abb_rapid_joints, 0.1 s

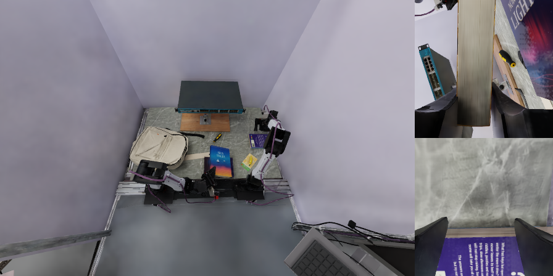R joints -23 119 86 -27 -11 -17, 453 -471 52, 53 -1 -85, -5 -100 -1, 79. L joints -99 93 26 44 -43 86, 87 -56 121, 57 -77 -28, 0 35 -94, 26. Camera -180 12 975, 51 -3 -86, -2 -100 3
T_ROB_R: MoveAbsJ [-23.0,119.2,86.4,-26.9,-10.8,-17.0], vmax, fine, tool0;
T_ROB_R: g_MoveTo 79.1;
T_ROB_L: MoveAbsJ [-98.7,92.6,25.9,43.8,-43.3,86.5], vmax, fine, tool0;
T_ROB_L: g_MoveTo 26.0;

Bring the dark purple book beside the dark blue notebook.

T_ROB_R: MoveAbsJ [-23.4,116.2,82.8,-26.0,-11.1,-17.4], vmax, fine, tool0;
T_ROB_R: g_MoveTo 65.2;
T_ROB_L: MoveAbsJ [-99.1,94.2,25.7,44.7,-43.5,86.2], vmax, fine, tool0;
T_ROB_L: g_MoveTo 0.0;
